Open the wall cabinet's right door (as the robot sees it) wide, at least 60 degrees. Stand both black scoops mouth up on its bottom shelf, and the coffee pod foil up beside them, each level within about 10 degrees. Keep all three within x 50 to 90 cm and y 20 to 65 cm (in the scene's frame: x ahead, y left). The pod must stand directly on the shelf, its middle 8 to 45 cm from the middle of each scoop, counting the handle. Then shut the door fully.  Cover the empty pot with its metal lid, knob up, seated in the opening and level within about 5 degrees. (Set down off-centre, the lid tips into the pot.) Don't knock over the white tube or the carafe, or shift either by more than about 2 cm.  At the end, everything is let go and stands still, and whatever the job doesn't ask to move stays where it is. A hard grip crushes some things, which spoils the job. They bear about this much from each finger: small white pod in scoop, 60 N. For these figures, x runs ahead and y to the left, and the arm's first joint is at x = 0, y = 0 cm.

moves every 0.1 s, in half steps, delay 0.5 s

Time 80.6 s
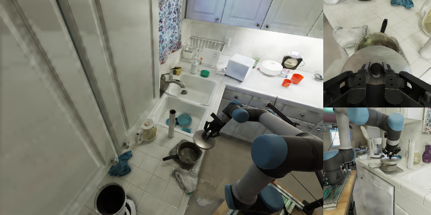C546 R570733401438571466451500587022

R444516469
R407524447
R380530430
R371530423
R368530422
R387536435
R403542446
R433548465
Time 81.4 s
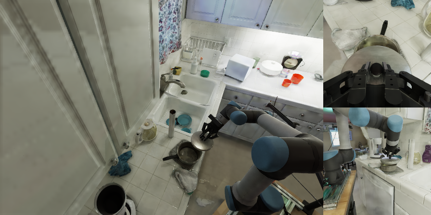C546 R565735398438571466451500587022

R457552477
R480550491
R496548499
R502536502
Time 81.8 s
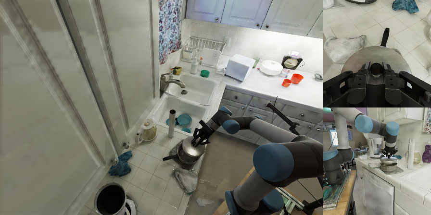C546 R550738390438571466451500587022

R502524502
R502516502
R500510500
R500508500
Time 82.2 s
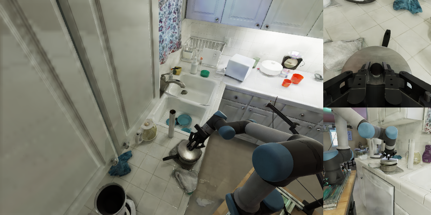C546 R544744386438571466451499587022

R500506500
R500504500
hold
hold
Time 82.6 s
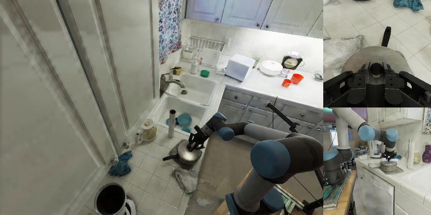C546 R544747387438571466451499587022

hold
hold
hold
R500498500500500500534
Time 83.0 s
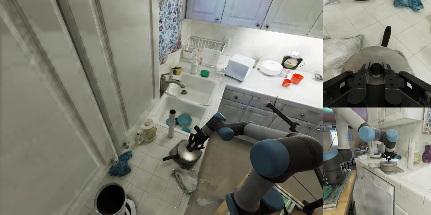C546 R544747387438571466451500587022

R500498500500500500534
R509476505500500500534
R516454507500500500534
R527414514500500500530
R534380518502500500515
R538362520
